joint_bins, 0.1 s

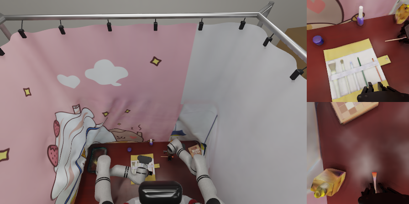R joints 69 113 -129 -28 59 61 132, 430 -115 12, 16 -1 -99, -98 8 -16, 14. L joints -60 -97 155 105 141 76 -268, 293 69 81, 30 -8 -95, -23 -97 0, 17. Camera -56 33 1316, 64 -2 -77, -3 -100 0

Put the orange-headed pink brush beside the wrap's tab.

128 129 128 129 128 127 128 38 128 128 128 128 128 128 128 75
